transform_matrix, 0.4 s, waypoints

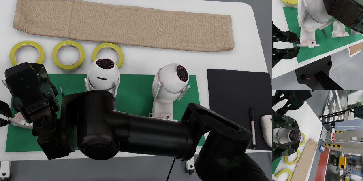R 452 173 193, 78 38 -50, 44 -90 1, 33. L 362 241 57, -14 -51 -85, -97 23 2, 10. Camera 152 -3 851, 35 -15 -93, -5 -99 14
right matrix: 0.443 0.444 0.779 0.452 0.226 -0.896 0.383 0.173 0.868 0.006 -0.497 0.193; gripper: 0.033
left matrix: -0.188 -0.972 -0.140 0.362 -0.829 0.233 -0.509 0.241 0.527 0.021 -0.849 0.057; gripper: 0.010

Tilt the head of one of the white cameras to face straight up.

right matrix: 0.446 0.447 0.776 0.436 0.229 -0.894 0.384 0.166 0.865 0.007 -0.501 0.200
left matrix: -0.188 -0.972 -0.141 0.362 -0.828 0.234 -0.509 0.241 0.528 0.021 -0.849 0.057; gripper: 0.000
